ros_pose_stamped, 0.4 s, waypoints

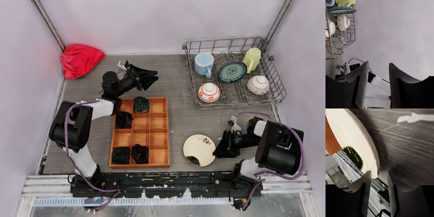R 124 -237 21, 9 70 -71, -14 -70 -71, 25. L 403 41 248, 57 -82 5, 3 8 100, 30. Camera -170 -5 965, 49 1 -87, -1 -100 -2
right_pose: {position: {x: 0.1243, y: -0.2370, z: 0.0215}, orientation: {x: -0.921, y: 0.081, z: -0.013, w: 0.382}}
right_gripper: {position: 0.0254}
left_pose: {position: {x: 0.4029, y: 0.0413, z: 0.2476}, orientation: {x: 0.650, y: 0.228, z: 0.190, w: 0.700}}
left_gripper: {position: 0.0300}

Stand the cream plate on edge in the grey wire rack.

right_pose: {position: {x: 0.1348, y: -0.2236, z: 0.0201}, orientation: {x: -0.921, y: 0.079, z: -0.033, w: 0.380}}
right_gripper: {position: 0.0259}
left_pose: {position: {x: 0.4030, y: 0.0413, z: 0.2473}, orientation: {x: 0.650, y: 0.228, z: 0.190, w: 0.700}}
left_gripper: {position: 0.0299}
